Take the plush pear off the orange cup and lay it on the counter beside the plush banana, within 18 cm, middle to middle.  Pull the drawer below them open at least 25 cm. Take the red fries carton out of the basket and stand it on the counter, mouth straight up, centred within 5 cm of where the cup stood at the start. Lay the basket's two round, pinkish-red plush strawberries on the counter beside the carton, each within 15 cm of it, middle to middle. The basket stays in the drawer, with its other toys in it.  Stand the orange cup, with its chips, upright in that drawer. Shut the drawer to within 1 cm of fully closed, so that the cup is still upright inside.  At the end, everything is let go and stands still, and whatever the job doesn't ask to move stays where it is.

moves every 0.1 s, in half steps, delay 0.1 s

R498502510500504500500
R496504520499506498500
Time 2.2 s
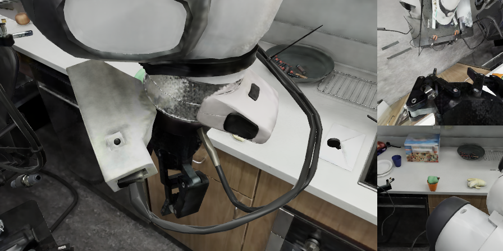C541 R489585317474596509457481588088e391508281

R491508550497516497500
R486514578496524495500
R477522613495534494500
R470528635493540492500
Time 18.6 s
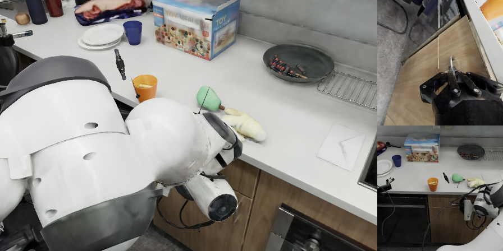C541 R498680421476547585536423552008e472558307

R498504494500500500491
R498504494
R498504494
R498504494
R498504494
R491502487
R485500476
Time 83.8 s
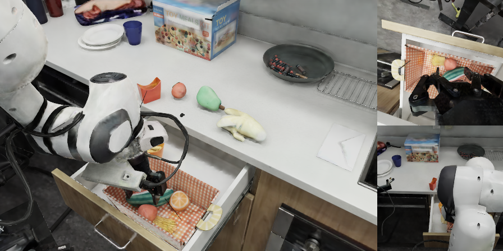C541 R472666367511599491407514533074e420513313

R494500500
R495500497
R495500497
R496500495
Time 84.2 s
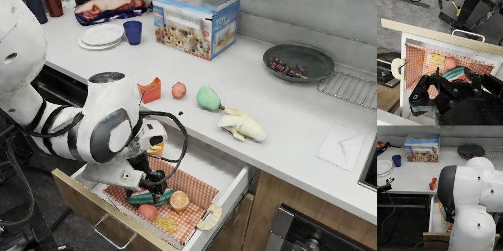C541 R472666368511599492407514533074e420513313

R497500497
hold
hold
hold
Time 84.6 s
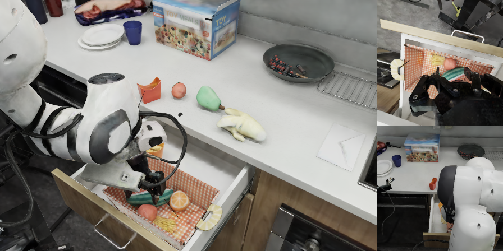C541 R472666367511599492407513533074e421513313

hold
R503510500
R504524502
R507546502
R510568502
R511576501
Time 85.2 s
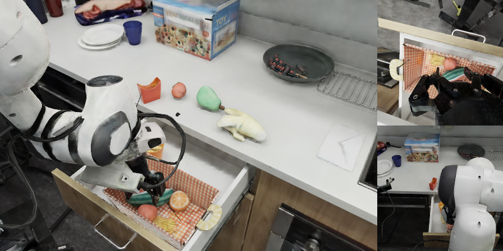C541 R472669367512599492407514533074e423515314

R515578502
R517572507
R519566510
R519558510
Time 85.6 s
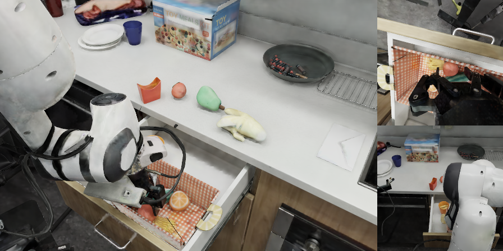C541 R472679366511599493407513533074e430519319

R519550507
R518536505
R515526505
R515516505
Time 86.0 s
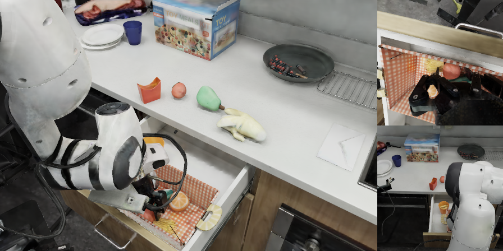C541 R472683366511599493407512534074e433522322

R515512505
R514510504497498500460
R514510504497498500460
R513510502497498500460
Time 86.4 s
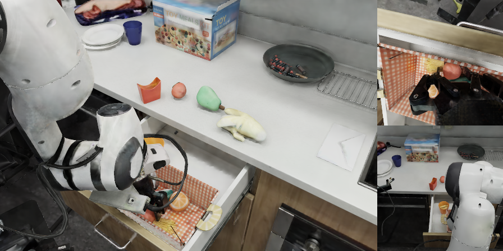C541 R473684367511599493407513534060e434523323

R508508501497498500460
R506506500497498500460
R502502499498498501460
R499502496498500501460
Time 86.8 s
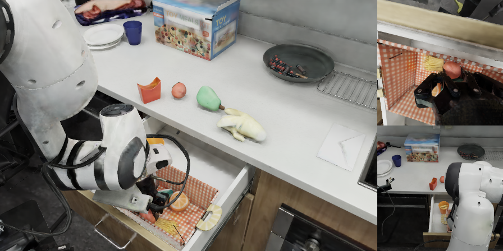C541 R474685368511599492407513533042e434523324

R499500496498500501460
R499500496
R499500496
R499500496
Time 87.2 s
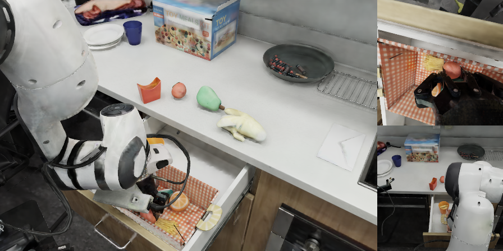C541 R474685367511599492406513533042e434523324

R497500497
hold
hold
hold
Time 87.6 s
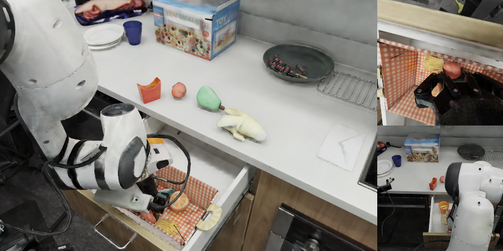C541 R474685367511599492406513533042e434523324

hold
hold
hold
hold
hold
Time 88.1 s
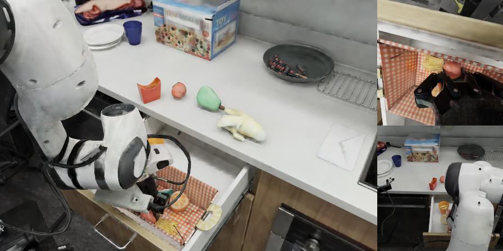C541 R474685367511599492407513533042e435523324

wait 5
R496490498
R494480500
R493450501
R491420505
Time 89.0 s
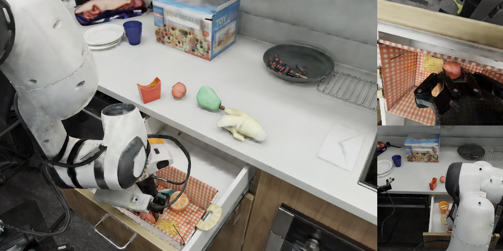C541 R473685367510599491406512533042e433522323

R492374509
R494336511503498495490
R492310515503498495490
R492300515503498492490
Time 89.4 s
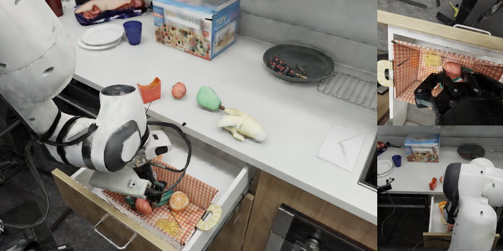C541 R472669370507599490406510534042e424516315

R498316537505500493490
R505336557506500495490
R520372596509502498490
R535400634508504501490
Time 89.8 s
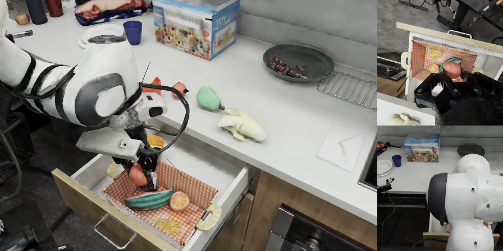C541 R471645375508599491407511534042e410510307

R547428660508506503490
R555450678508506506490
R560466690509510508490
R564474694508512509490
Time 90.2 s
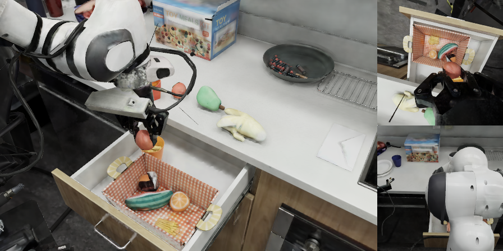C541 R475635396506600495407507535042e414512312

R564476694508512509490
R564474691508512509490
R561488676508512506490
R556504661505512503490
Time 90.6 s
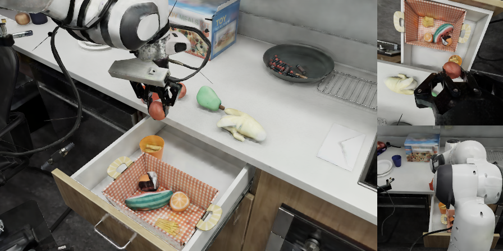C541 R481631420501600498407501537042e426520324

R549538638504510502490
R544566621502508499490
R542580594500508497490
R541580571499506493490
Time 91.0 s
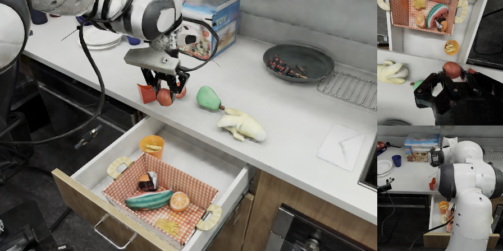C541 R484638436496600501408496539042e434530335

R539562548499506490490
R537542534499506487490
R536518527501506486490
R534504521501504486490
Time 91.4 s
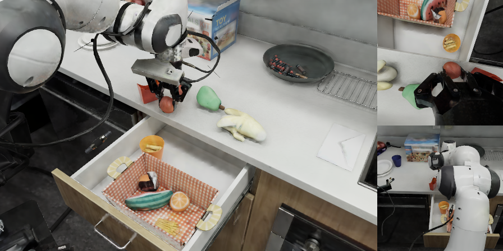C541 R484647440494600499408495540042e438536340

R533496519501504486528
R533496516501504486528
R532498515501504486528
R530498513501504486521
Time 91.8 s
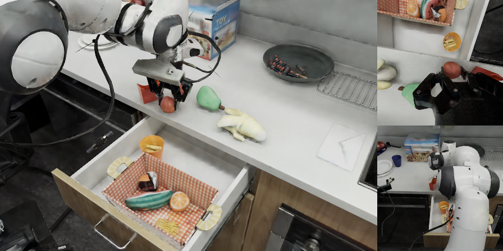C541 R486647440495600500408496540058e438537341

R523500514501504489511
R515502511502502493500
R508502506
R504502502
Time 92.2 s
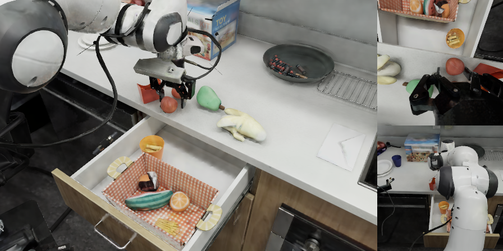C541 R488647442500600500409500541069e437538342

hold
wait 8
R499488498
R499476498
R499448498
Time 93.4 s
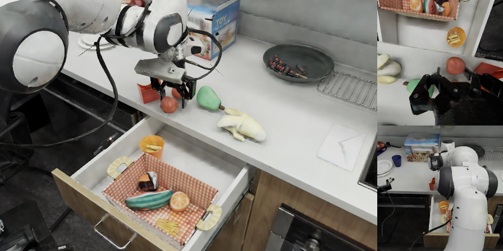C541 R489647442500600501409500541069e437537342

R497422497
R491410487
R486410481498500504500
R473436454499502508495
